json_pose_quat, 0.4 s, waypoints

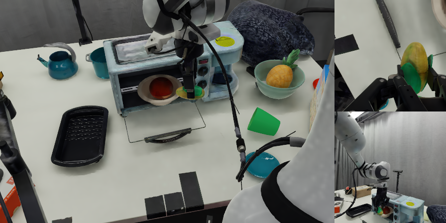R 542 46 166, -16 -3 -99, 94 -30 -14, 38. Camera -109 197 722, 72 -9 -69, -15 -99 -4
{"arm": {"position": [0.542, 0.046, 0.166], "rotation": [0.037, -0.802, -0.592, 0.072], "gripper": 0.038}}

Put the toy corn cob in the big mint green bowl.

{"arm": {"position": [0.571, -0.111, 0.181], "rotation": [-0.017, -0.810, -0.587, 0.016], "gripper": 0.000}}
